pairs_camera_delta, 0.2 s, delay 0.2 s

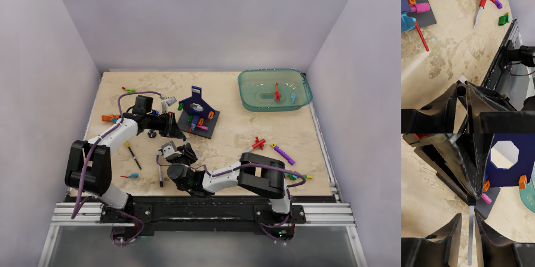R -62 50 928, -14 -79 59, 82 -43 -38, 20. L -76 8 927, 87 12 47, 47 5 -88, 13. Camera 954, 0 -48 -87

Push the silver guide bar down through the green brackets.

R: position x=+6 y=+12 z=-11 rotation rx=+0.0 ry=+0.1 rz=+1.3 grip=+1 | L: position x=+0 y=+0 z=-1 rotation rx=+0.1 ry=+0.1 rz=+0.0 grip=-13
